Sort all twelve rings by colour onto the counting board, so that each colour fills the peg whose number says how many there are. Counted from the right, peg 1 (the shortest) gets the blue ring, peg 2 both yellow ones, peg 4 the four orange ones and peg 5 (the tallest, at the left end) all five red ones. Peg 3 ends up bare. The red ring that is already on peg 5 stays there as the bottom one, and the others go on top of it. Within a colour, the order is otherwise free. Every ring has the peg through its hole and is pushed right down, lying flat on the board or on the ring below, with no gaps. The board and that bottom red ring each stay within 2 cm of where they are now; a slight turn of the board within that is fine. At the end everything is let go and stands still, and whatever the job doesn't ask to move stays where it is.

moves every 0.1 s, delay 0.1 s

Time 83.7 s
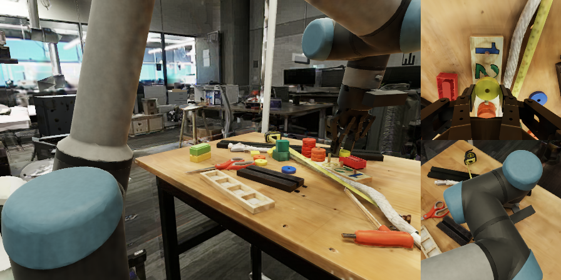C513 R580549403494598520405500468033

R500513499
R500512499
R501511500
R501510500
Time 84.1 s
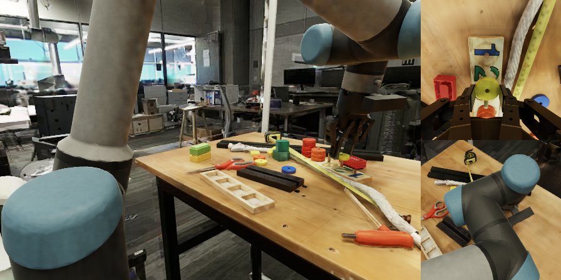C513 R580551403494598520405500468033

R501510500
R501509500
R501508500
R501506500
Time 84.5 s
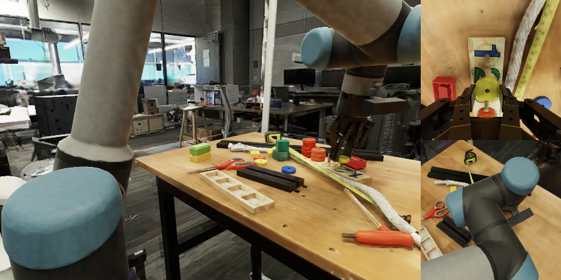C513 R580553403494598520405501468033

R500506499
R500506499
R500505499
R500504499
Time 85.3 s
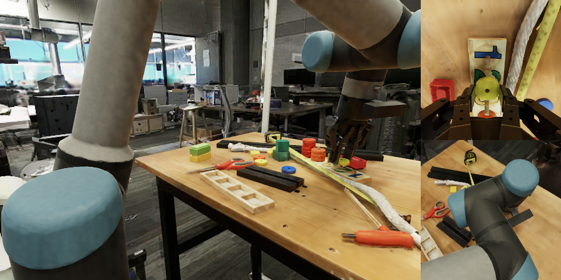C513 R580554403493598520405500468033

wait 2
R501503500
R501508500
R501511500
R500512500
R500510500
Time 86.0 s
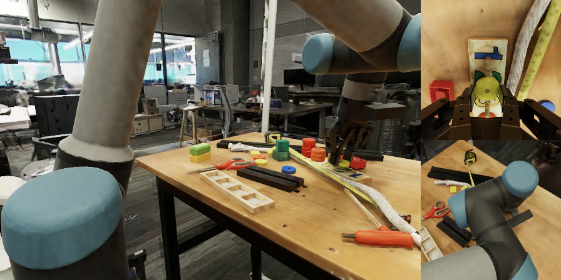C513 R580556403493598520405500468033

R500507500
R500504500500500500514
R500502500500500500512
R500500500500500500512
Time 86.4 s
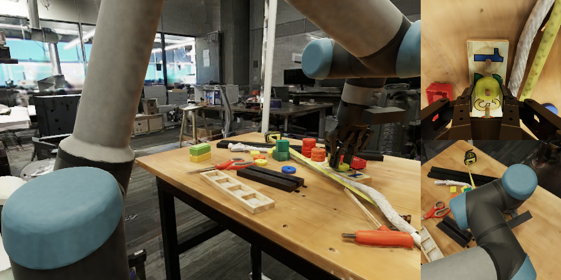C513 R580558403493598520405500468033

R500499500500500500512
R500491500500500500509
R500483500
R498465501
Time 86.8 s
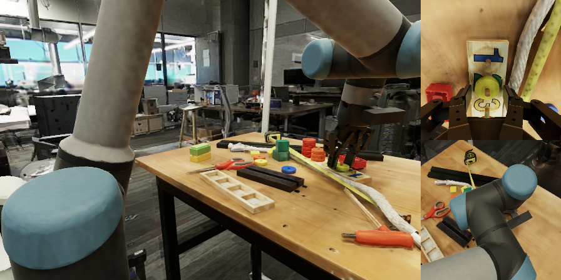C513 R580557403493598520405500468045

R496448502
R483449509502499500500
R469455516503499500500
R447468528506497501500
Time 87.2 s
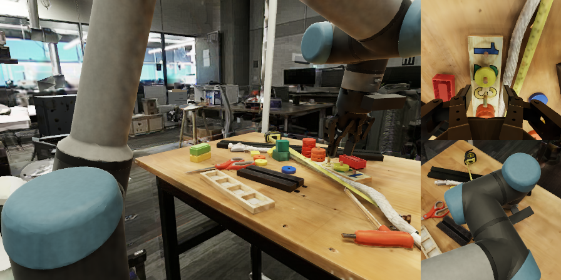C513 R578548404492598520405499468045

R429479537508496502500
R415487544509495503500
R406492548510495503500
R406502547510495503500
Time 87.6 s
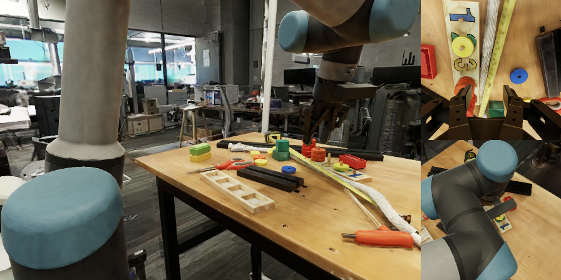C513 R561543413490596526406499465045

R408512546510495503500
R424518537508496503500
R440521530507497502500
R460516520504498501500
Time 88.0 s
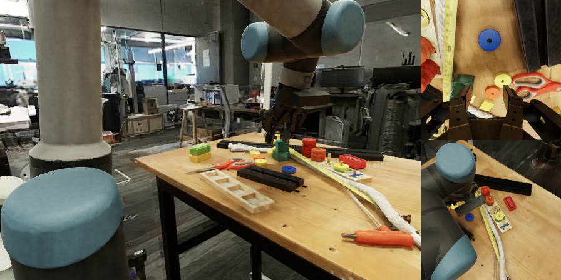C513 R541547423486594532408500461045

R476510512503499501500
R487505507
R493501503
R496499502
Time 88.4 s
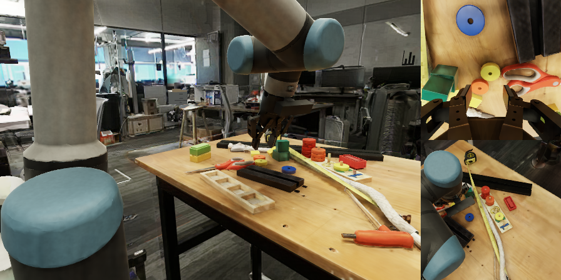C513 R535550426485593534408500460045

R498498501
R499498501
R499498501
hold
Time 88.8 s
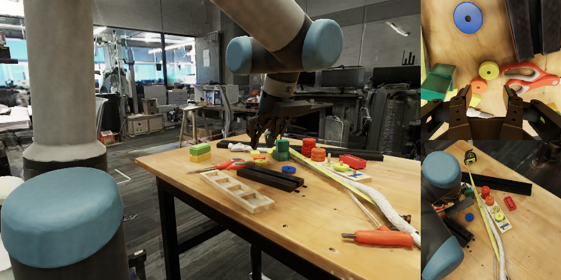C513 R534550426485593535408500460045

hold
hold
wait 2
R500510499500500500466
R500519498500500500466
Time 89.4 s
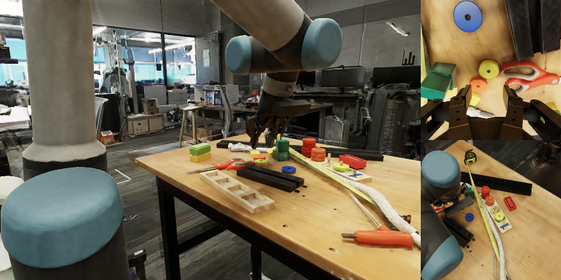C513 R534549426485593535408500460045

R500524498500500500466
R500527498
R500524499500500500475
R500520499500500500488
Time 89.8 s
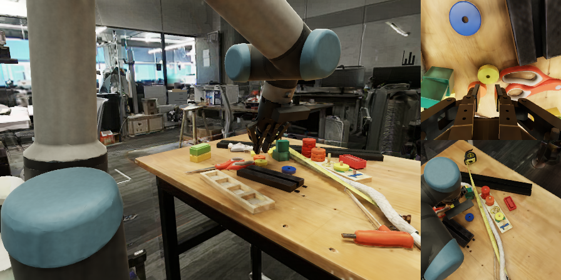C513 R534554426485593535408500460011

R501516499
R501513499
R501509499
R501507499
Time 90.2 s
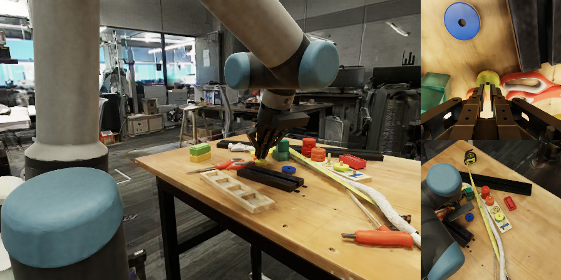C513 R534558426486593535408501460010

R503505497
R506504496
R512503492
R517503488
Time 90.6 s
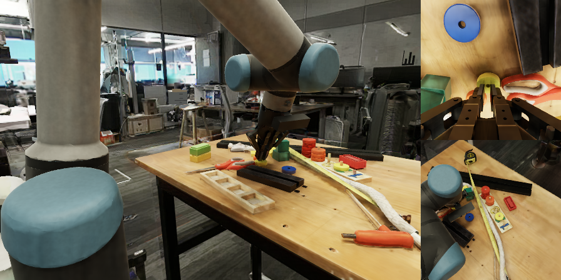C513 R535558426486593535408501460010

R521503485
R524503483
R522503485
R520503486
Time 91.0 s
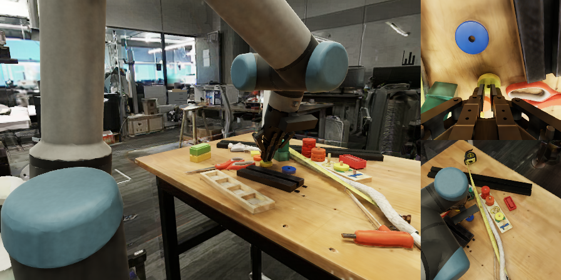C513 R539558423486592535408501460010

R514503490
R510502493
R506496495
R504490497
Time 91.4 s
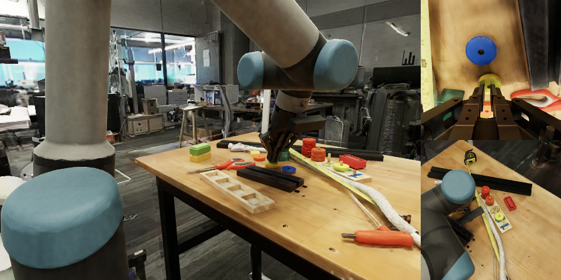C513 R542558421486592535408501460010

R503487498497501500535
R503485499496502499535
R502489501492505497535
R500494503489507496535
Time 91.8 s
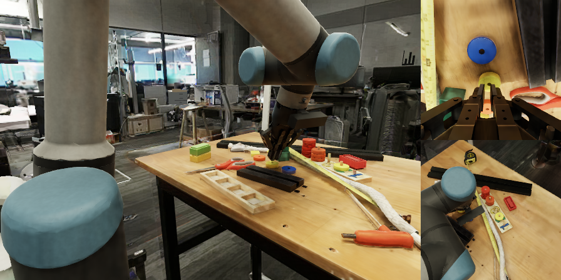C513 R542556420486593533408500461019

R500498503488508495526
R499500503489507495512
R500500503492505497500
R501501502495503498500
